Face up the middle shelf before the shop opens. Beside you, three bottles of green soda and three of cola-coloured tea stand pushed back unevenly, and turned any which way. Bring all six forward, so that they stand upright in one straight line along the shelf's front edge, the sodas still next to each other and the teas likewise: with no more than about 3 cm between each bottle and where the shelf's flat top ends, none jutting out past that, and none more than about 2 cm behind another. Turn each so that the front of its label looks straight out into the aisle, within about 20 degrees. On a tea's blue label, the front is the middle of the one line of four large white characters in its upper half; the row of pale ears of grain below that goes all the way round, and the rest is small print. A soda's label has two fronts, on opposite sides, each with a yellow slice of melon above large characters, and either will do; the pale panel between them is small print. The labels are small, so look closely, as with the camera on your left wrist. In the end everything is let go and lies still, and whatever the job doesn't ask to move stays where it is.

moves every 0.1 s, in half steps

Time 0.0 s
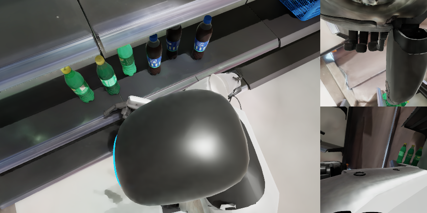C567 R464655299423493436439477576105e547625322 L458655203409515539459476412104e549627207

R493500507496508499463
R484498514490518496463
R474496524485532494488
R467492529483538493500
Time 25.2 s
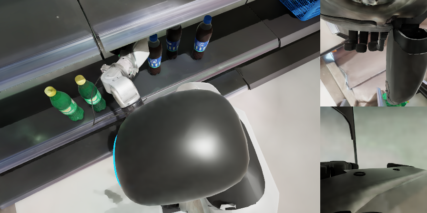C567 R464625373449500586586499551061e491630289 L458655203409515539459476412104e549627207

R491490495
R495496495
hold
hold
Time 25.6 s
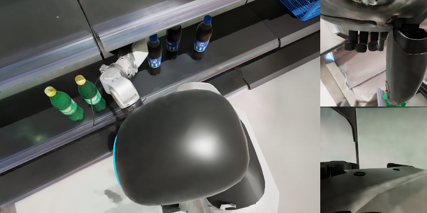C567 R463624373448498585585499552061e491630289 L458655203409515539459476412104e549627207

hold
hold
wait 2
R500526514498506500500
R502552529498512498500
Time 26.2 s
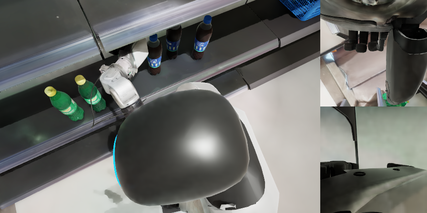C567 R463626373449499586586498551061e491630289 L458655203409515539459476412104e549627207

R500550528496510499500
R499546522498508502500
R501544520498508502500
R499536518
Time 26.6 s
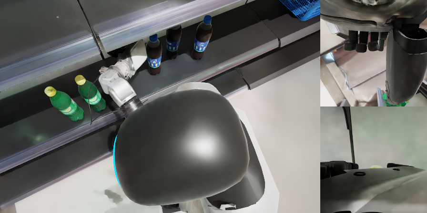C567 R462634377452501588588499548061e491631291 L458655203409515539459476412104e549627207

R502526514
R507512509500504500460
R507504505500502500460
R507500505500502500470
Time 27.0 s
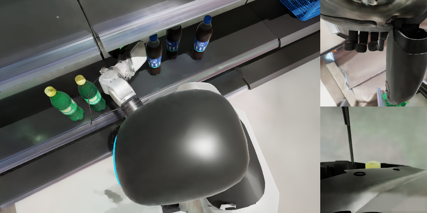C567 R462637378453502588588499547027e492631292 L458655203409515539459476412104e549627207

R505500505502502500487
R505500505502502500488
R505500505502502500488
R506480503
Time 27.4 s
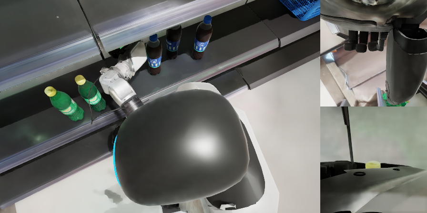C567 R462637378453501588588499547027e492631292 L458655203409515539459476412104e549627207

R504458503
R499460494500492500490
R496460489506484501490
R492458485511472506490
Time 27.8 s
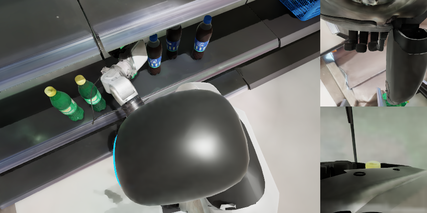C567 R462636376447507584584499554027e493632291 L458655203409515539459476412104e549627207

R487460480509464507490
R484462475509460507490
R480464473509458509490
R480466475509458509490
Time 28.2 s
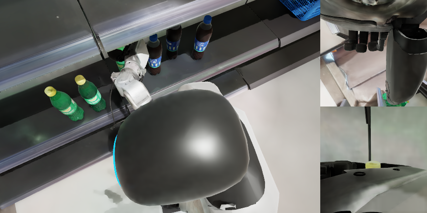C567 R460636371427508568569499573027e501636291 L458655203409515539459476412104e549627207

R482466475506458511490
R479466477506458511490
R479466477506456511490
R479464480506456513490
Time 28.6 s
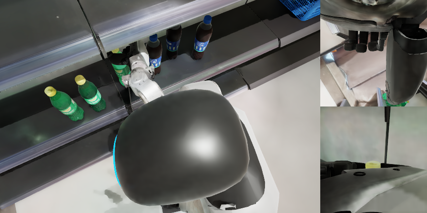C567 R457637365412508546547501588027e511640295 L458655203409515539459476412104e549627207

R480462483506458513490
R479464480506458513490
R483464481508458511490
R489464480508458511490
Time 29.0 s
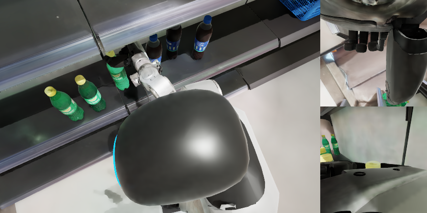C567 R454637360403507521521504598027e519641301 L458655203409515539459476412104e549627207

R490464474506458511490
R498466463506458513490
R503470458506462511490
R507470469506472511490
